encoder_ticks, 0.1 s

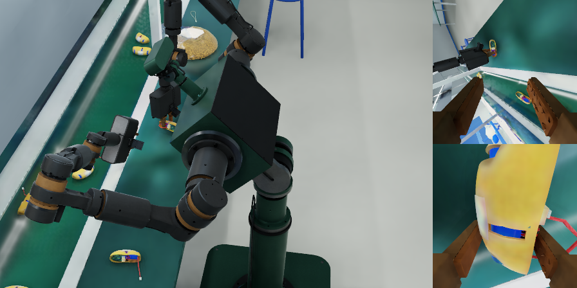R joints 85 78 94 131 97 -7 99, 426 -338 37, -3 8 -100, 38 92 6, 36. L joints -80 68 36 -120 6 -13 -7, 451 -2 205, -10 -79 -60, 25 57 -78, 36. Base. Camera -47 1417 1331, 13 -78 -61, -99 -16 0
3021,2934,3121,3534,3157,1971,3170,36,1140,2824,2456,683,2115,1899,1963,36,0,0,2048

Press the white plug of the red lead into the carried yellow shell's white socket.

3024,2969,3099,3536,3154,2005,3181,29,1161,2817,2446,703,2138,1863,2004,36,0,0,2048
